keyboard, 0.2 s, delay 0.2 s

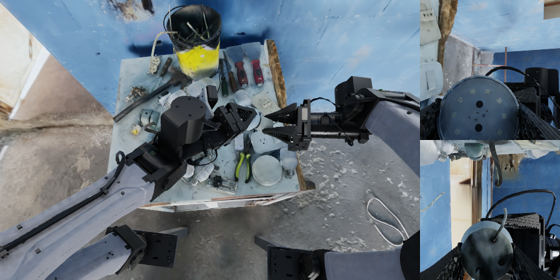R 120 424 211, -95 26 18, -19 -2 -98, 35. L 65 409 221, 78 35 51, 40 -92 2, 53. Camera 613, -5 92 38, 100 5 0

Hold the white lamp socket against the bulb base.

R> r1 x35 L> a2 z24
